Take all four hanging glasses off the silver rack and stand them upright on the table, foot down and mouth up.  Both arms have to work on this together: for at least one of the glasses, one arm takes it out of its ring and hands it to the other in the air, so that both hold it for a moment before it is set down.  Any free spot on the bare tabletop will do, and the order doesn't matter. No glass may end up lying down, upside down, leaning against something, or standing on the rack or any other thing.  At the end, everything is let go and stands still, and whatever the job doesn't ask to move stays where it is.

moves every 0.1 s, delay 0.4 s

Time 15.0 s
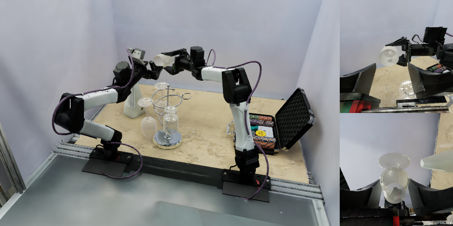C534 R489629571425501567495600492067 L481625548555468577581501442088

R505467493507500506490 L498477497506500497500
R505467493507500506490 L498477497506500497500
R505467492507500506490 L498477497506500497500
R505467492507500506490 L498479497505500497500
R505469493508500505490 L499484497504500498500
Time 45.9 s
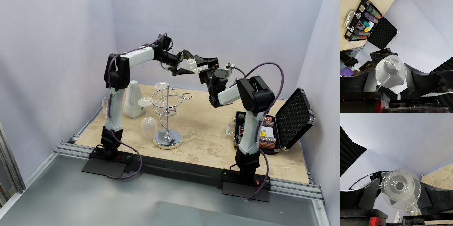C534 R534627558488463592524589539088 L531634559591542506529428563067

R504502495 L501495500
R504503490501502501500 L500495500
R505509478 L500497501500500500490
R506515466 L499500502500499501490
R504521458 L495503507503498503490
R503523457498500498500 L492506512505497504490
R500522466497499497500 L485514521511496507490
R499522475497499496500 L479521530515495509490
R499519487496500496500 L474527537518495512490
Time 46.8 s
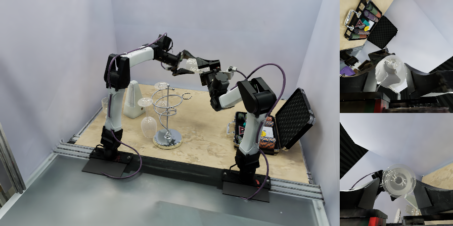C534 R536629553490462592523589539088 L531634558591541504529429564067

R498522495495500495500 L472531538519496514490
R497522499494500495500 L475529533517497513490
R498521499495500495500 L474528531518498515490
R498521499495500495500 L473528530519498516490
R498521499495500495500 L478522525517498514490
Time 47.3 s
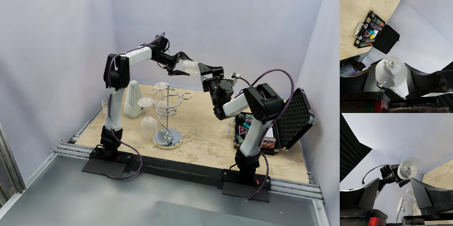C534 R537630541489460591521588542088 L525639565588547511534424556067

R498517499495500496500 L476523526517498515490
R497510500497500497500 L475525527518499517490
R497506500 L473528529520500520490
R498505501 L472530530521500522490
R500505501 L473528528521500523490
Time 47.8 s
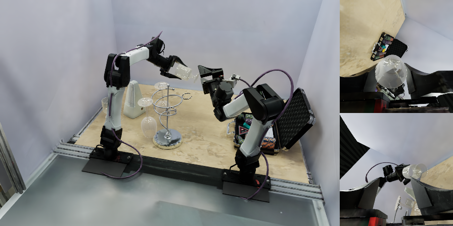C534 R537633541488462592523589540088 L516649574580556521545421542067

R500503501 L474526526521501524490
R500502501 L477522526521502524490
L480520527522503524490
L481519526522503524490
L481519525521503525490
